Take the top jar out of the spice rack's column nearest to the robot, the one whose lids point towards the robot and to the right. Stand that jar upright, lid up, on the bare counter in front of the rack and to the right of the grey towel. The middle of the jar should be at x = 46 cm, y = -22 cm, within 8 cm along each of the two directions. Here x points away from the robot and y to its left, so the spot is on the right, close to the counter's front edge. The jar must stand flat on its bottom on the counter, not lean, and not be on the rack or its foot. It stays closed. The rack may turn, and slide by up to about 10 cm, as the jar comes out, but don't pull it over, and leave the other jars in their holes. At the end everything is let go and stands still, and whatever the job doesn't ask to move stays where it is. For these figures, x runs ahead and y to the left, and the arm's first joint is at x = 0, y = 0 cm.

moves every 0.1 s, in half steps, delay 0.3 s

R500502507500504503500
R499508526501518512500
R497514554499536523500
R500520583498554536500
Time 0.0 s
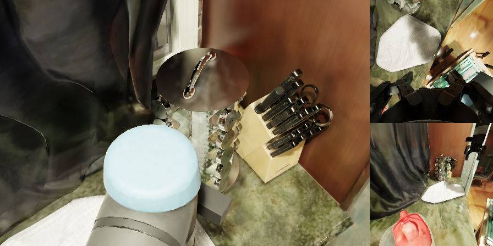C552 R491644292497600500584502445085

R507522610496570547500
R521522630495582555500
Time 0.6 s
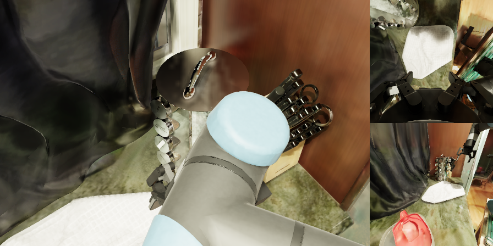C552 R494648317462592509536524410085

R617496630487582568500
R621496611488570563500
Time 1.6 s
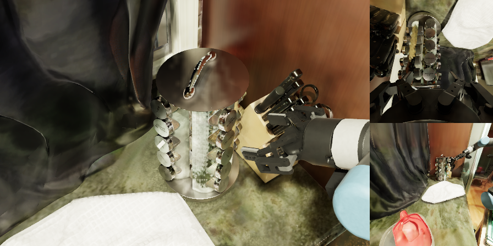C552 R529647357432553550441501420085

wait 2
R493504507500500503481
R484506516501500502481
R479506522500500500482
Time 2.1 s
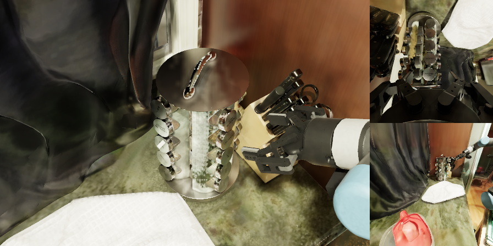C552 R529647357432553550440500420085

R476506522
R476506522
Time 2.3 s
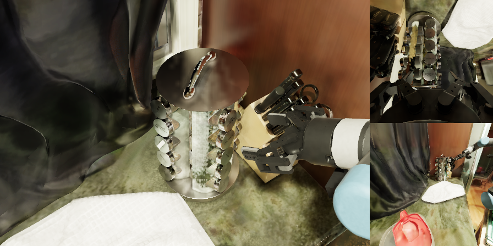C552 R528647359432553551440500420068

R473506521
R473508521
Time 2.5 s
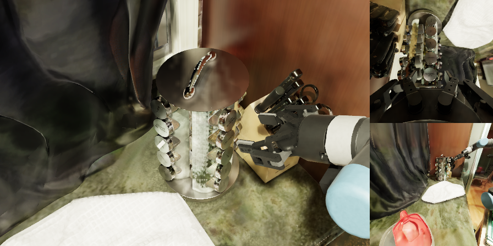C552 R526647361432553551440500420067

R472508520
R472510520498502501500
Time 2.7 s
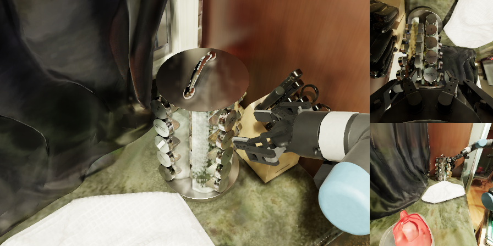C552 R525648363432553551440501420067

R471508518
R471510518
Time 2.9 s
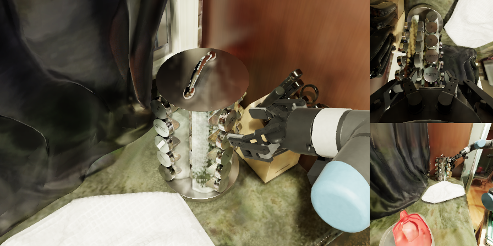C552 R522648364432553551440501420067

R471510518
R476510515501498502493
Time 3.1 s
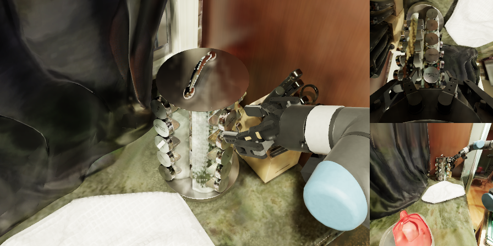C552 R520649366433554551439500420067

R483506510501498502493
R490504503500500500493
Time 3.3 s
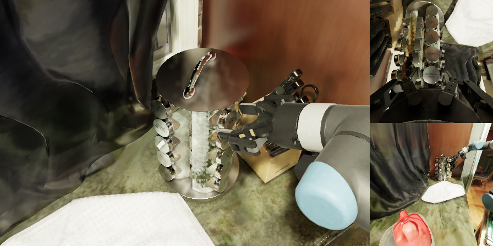C552 R518649368433554551439500420067

R491504501
R493504500
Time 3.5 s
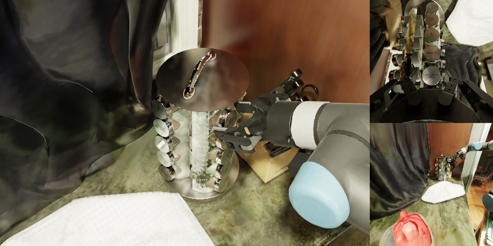C552 R517650369432553551440500420060

R493502500
R496502501
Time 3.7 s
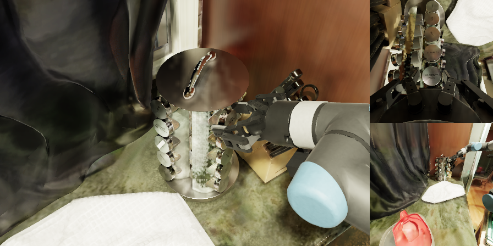C552 R516650369433553552439500421060

R496502501
R494502499500498500460
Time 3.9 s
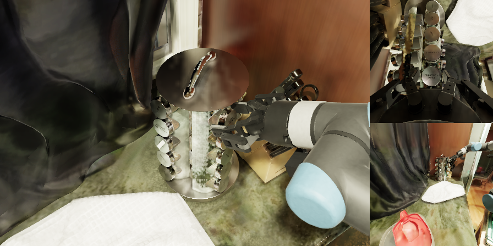C552 R516650369433553552439500421060

R497502500500498500460
R497502500500500500460
